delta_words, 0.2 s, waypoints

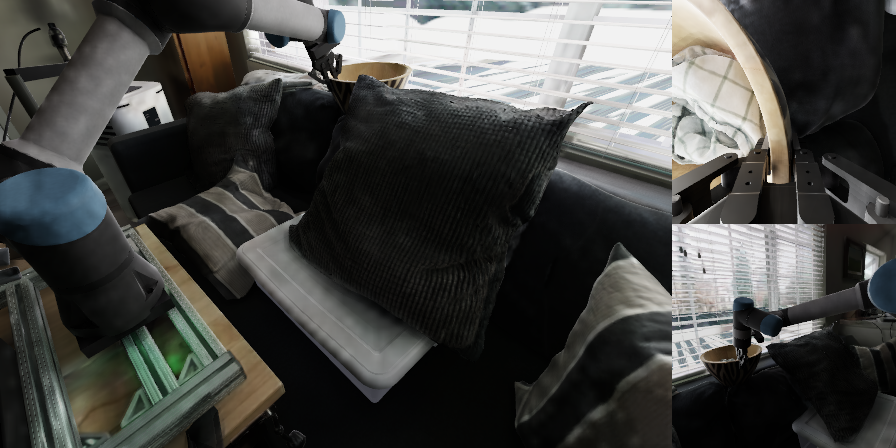R -24 312 1183, 33 93 18, -82 37 -43, 14. Camera 781, -3 61 79, 100 5 0

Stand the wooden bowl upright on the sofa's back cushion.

R right 4 down 1 near 1 tipaway 0 close 14
